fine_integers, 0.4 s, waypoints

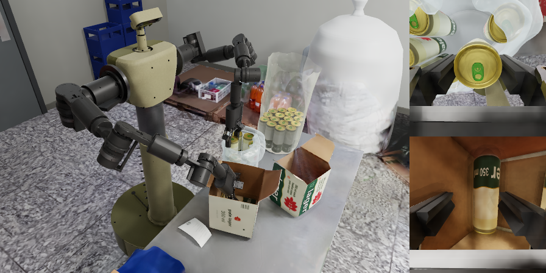R 567 -93 100, 13 52 -84, 27 -84 -48, 62. L 424 99 195, -1 1 -100, -9 -100 -1, 54. Camera 935 -886 982, -46 68 -56, 83 56 0
56733,-9298,9969,-25797,-3100,-2645,6215,42391,9864,19472,-31318,1466,148,5387

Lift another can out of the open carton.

56961,-9225,7982,-25741,-3081,-2551,6448,42295,9599,18108,-31314,1502,118,4074
